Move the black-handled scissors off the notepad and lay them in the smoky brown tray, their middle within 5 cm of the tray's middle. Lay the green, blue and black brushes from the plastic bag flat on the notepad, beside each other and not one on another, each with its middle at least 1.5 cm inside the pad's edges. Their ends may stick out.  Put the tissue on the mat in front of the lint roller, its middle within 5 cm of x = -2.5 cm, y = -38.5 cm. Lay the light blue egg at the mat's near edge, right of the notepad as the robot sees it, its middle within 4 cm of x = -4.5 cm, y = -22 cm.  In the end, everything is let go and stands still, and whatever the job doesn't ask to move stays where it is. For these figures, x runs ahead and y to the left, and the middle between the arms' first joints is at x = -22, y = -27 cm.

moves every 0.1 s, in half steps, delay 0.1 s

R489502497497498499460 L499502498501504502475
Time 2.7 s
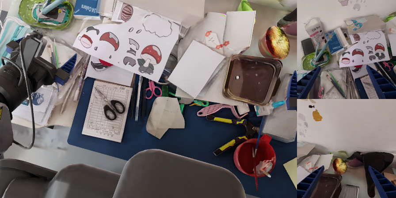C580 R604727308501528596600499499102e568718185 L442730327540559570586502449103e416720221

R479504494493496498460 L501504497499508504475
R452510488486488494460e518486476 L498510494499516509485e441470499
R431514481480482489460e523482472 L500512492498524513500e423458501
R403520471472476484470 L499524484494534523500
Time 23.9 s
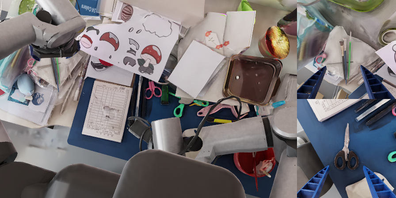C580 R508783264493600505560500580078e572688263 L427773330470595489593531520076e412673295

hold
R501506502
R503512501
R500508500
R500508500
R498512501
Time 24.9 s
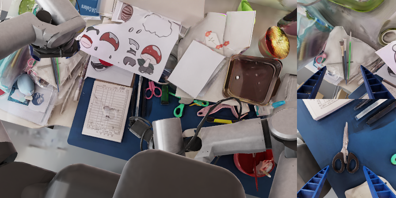C580 R509787264494600505561500579078e572689263 L427773330470595489593531520076e412673295

R497506499
R498506501
R498508501
R500508500
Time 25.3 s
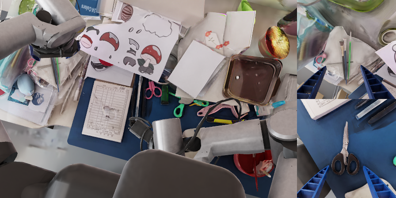C580 R509788264494600505561500579078e572690262 L427773330470595489593531520076e412673295

R499508498
R499508498
R498508501
R500500500
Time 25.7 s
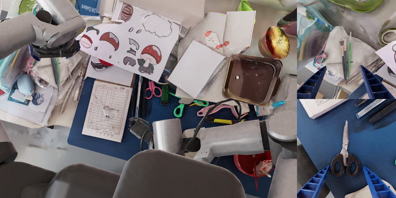C580 R509789264494600505561500580078e571691262 L427773330470595489593531520076e412673295

R500500500
hold
hold
hold
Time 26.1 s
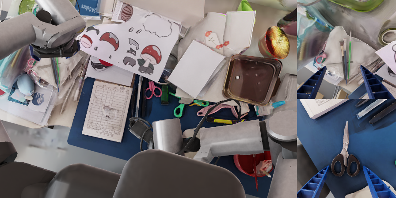C580 R509789264493600505561500580078e571691262 L427773330470595489593531520076e412673295

hold
R500502500500500500480
R500504500500500500480
R501504502500500500488
R503504501500500500493
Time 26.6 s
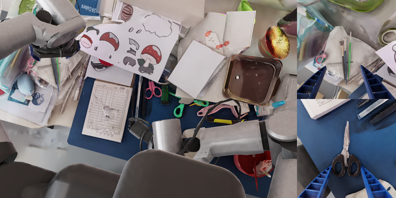C580 R508789264493600505560500580066e571691262 L427773330470595489593531520076e412673295

R503504501500500500493
R503504501500500500493
R503504501
R503504501
R503504501
R503504501
R505492503 L500502500500500500460
R508482504500502500490 L500502500500500500460
R514452510502506499490 L502502499500500500473
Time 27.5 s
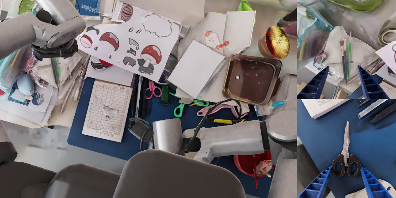C580 R509789263493600505560500580066e572690262 L427773330470595489593531520054e412673295

R518426517502508499490 L502504499500500500492
R542416533503510501490 L500506500
R565416547503512501490 L500506500e506488506
R590428560502512499490 L499506498e509486508
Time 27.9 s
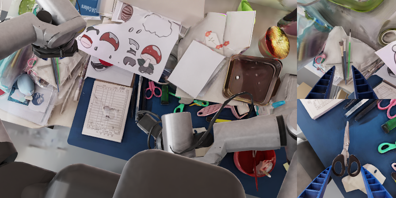C580 R516776266494600504566501575066e580682263 L427774330470595489593531520036e413673296

R598438566503512501490 L499502503
R605444568504514501490 L499506503
R604444566504514499490e566426463 L501508502
R605450568502514499490e555434460 L502510499500502500500
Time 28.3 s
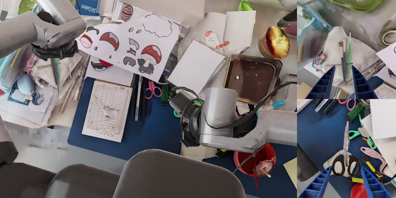C580 R536764277494600505572501570066e595668257 L427775331470595490593531520036e414672296

R608456573504514499490 L501510497
R611474575504516499490 L499510498
R611486575504516501490 L500508500
R609506575502516499490 L500508500e508494506
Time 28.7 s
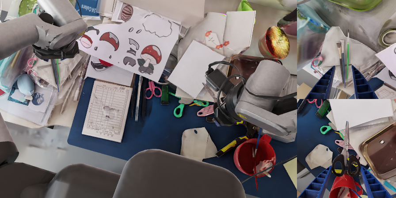C580 R557758291495600506577500563066e604659250 L427776330470595490593531519036e414673297

R608522571502516499490 L502506499e508492506
R587530559502514499490e499530496 L501502502
R574530548500512500490e494532502 L501502502
R543522531499506503490
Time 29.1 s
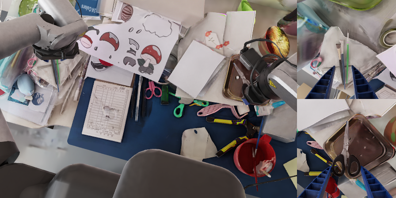C580 R577762303496600507583499556066e605661248 L427777330470595490593532519036e415672297

R528512523500506500490 L502502499
R508504512
R500500506
R497498503
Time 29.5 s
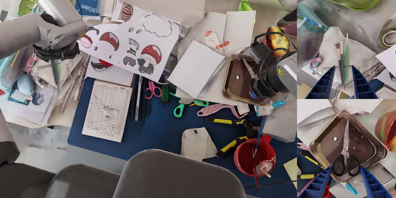C580 R582765307497600506585500553066e604664249 L428777330470595490593532519036e415672297

R497498503
R497498503
R497498503
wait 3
R500502500 L497504499
R500506500 L496508499501500502500
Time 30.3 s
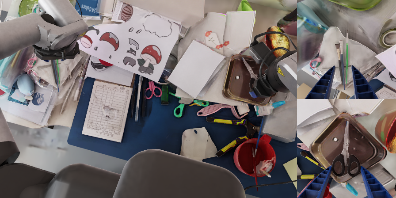C580 R582765307496600507584500554066e604664249 L428777330470595490593532519036e415672297

R500508500 L496508499
R502508499 L497506499
R501510497 L497506499
R501512497 L498506501
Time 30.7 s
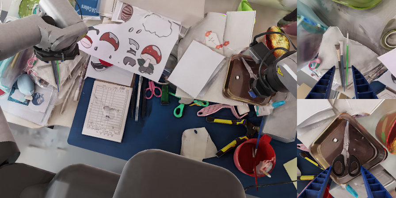C580 R582766307496600507584500554066e604665249 L427779330469595490593532519036e416673297

R501512497 L498504501
R503512497 L498502501
R501512497 L498504501
R501512497 L498504501
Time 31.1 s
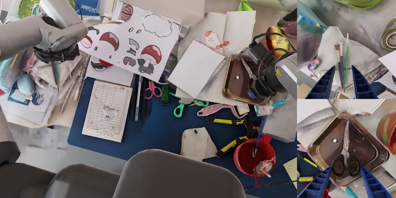C580 R582767307496600507585500553066e603666249 L427780330469595490593532519036e416674297

R501512497 L497504499
R503512497 L496504501
R503508497
R500500500 L500500500
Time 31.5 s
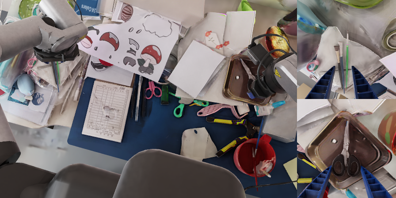C580 R582769307496600507585500553066e603667249 L427781330469595490593532519036e416674297

R500500500
L500498500
hold
hold
R500500500500500500514 L498502501500500500476
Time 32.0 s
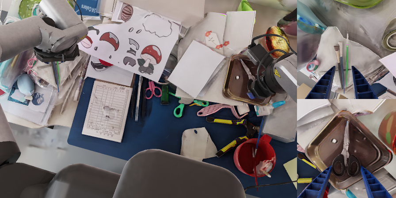C580 R582769307496600507584500554066e603667250 L427781330469595490593532519036e416674297

R500500500500500500508 L497506499500500500476
L496504499500500500486
L493502498
L492502496
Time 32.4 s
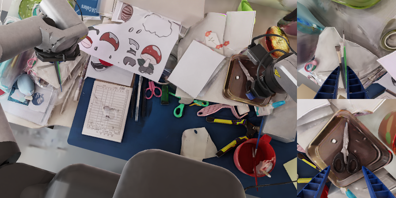C580 R582769307496600507584500554073e603667250 L427781330470595490593531519015e416674297

L492502496
L493502498
L493502498
L493502498
L493502498
R500490500 L497490497498504501500
R500480500 L501480497497508499500
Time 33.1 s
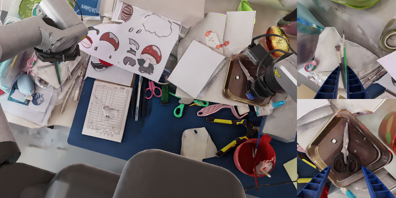C580 R582769307496600507584500554073e603666249 L427781330470595490593531519015e416674297

R503452501 L520468490500518492500
R503430501 L540460481500526485500
R500416508 L558476459499532482500
R499414509 L568494443499534482500
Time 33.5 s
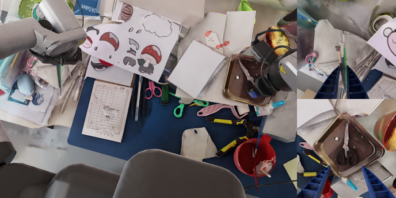C580 R582759307496600506584500553073e605661248 L433775326475597493597525505014e412669296

R500432513509508503500 L574506427497534482500
R500450513516516505500 L571508426497534482500
R499452511526528509500 L573508423497534482500e483522486
R497446511533538513500 L571508424499534482500e485532484
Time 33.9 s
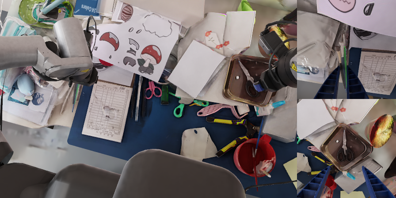C580 R581747310494599515589499545073e608654243 L448776312487599496597512480014e409669294

R499450509531536513500 L574520429497530482500
R498456507529532512500 L572532434498526486500
R497470505519522509500 L557536453498514492500
R497482499512512505500e509502474 L539536465e517562486
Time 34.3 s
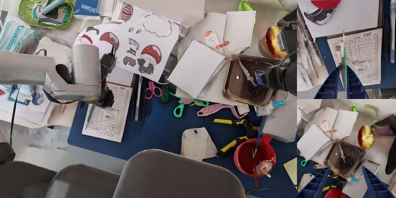C580 R581737313492592538598500521073e614649232 L462781299497600496592502462014e409676293

R500494500504506501500e505506488 L522528485e507558481
L516520485
L507508496
L504502501
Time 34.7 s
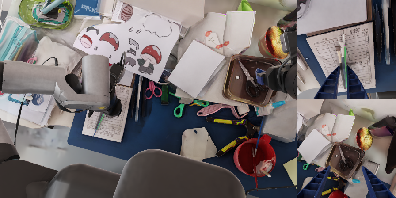C580 R580735313493591541598500517073e615649230 L467786295497600495592501461014e412685291

hold
hold
L499500503502500499540
L499500503502500499540
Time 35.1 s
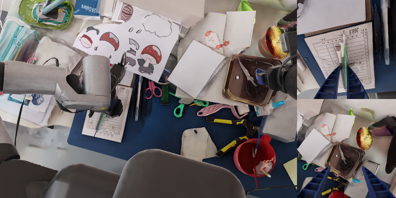C580 R580736313493591541599500517073e615649230 L467786295497600496592501461021e412685291

L500500500500500500536
L501498502500500500517
L501498502500500500506
hold
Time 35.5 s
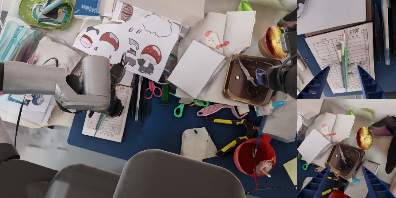C580 R580736313493591541599500517073e615650230 L467786295497600496592501461062e412685291

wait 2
L500498500
L500494500
L500472500
L500452500e483494493
L485442505506496500500e462490480
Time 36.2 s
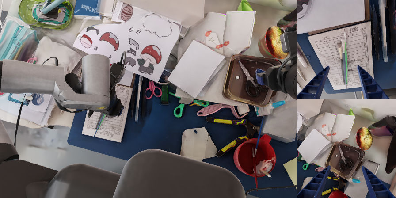C580 R580736313493591541599500517073e615650230 L467782295497600496592501461063e410684290

L467442502510490497500
L429460507522480495500
L401480512530470495500
L375492503532462496500
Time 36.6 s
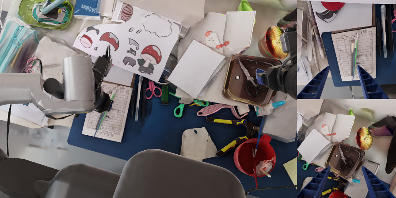C580 R580736313493591541599500517073e615650230 L460772298499600506594503467063e400684282

L370490505534462496500
L365490502534462496500
L361488505534462496500e457478319
L366504506532462496500e485486331
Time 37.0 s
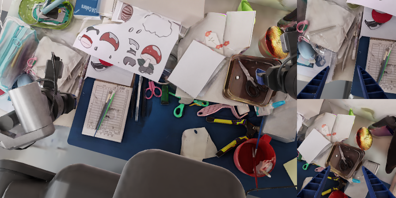C580 R580736313493591541599500517073e615650230 L432769302498594535600504496063e381685246

L366518512532462496500
L393536512518478499500
L416546513503492501500e515518462
L451536517e520532477
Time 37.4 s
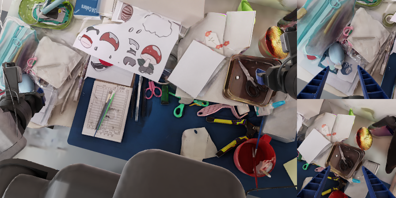C580 R580736313493591541599500517073e615650230 L409773306492586550599501515063e380684223

L473524513
L492510507
L496504501e506508494
Le506508492
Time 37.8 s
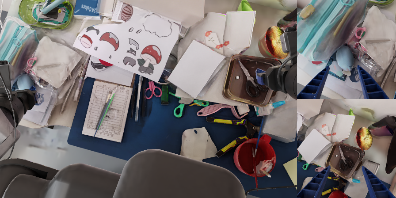C580 R580736313493591541599500517073e615650230 L404777308491586550599501516063e383687221

hold
hold
hold
L500504500
L502508499
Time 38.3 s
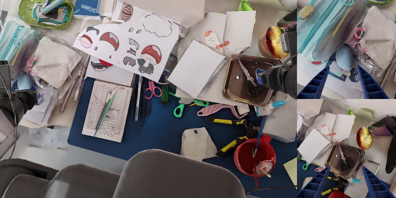C580 R580736313493591541599500517073e615650230 L404777308491586550599501516063e384689220

L502510499e521528481
L502506499e526532475
L501506502
L501506502
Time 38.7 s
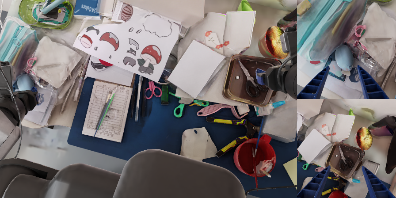C580 R580736313493591541599500517073e615650230 L404779308492587549599501516063e386693217

L501510502
L502510499e516518491
L501508502e516520491
L499508503
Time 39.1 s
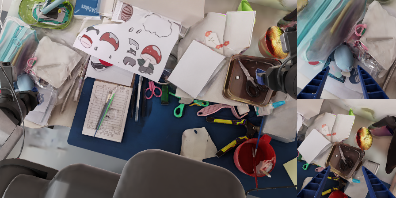C580 R580736313493591541599500517073e615650230 L404781308492587549599501516063e388695216

L499508504
L501508504
L501508504
L501510504
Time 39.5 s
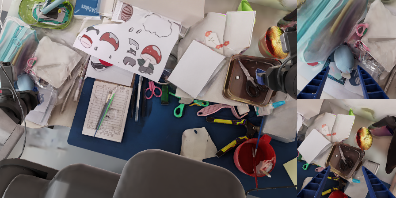C580 R580736313493591541599500517073e615650230 L404782308491586549599500516063e389697216

L501510504
L502508506
L500508506
L500508506
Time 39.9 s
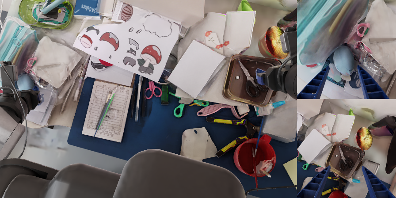C580 R580736313493591541599500517073e615650230 L404784309491586549599501516063e390698217

L499508504
L501508504e511512496
L501508504e511514496
L499506504
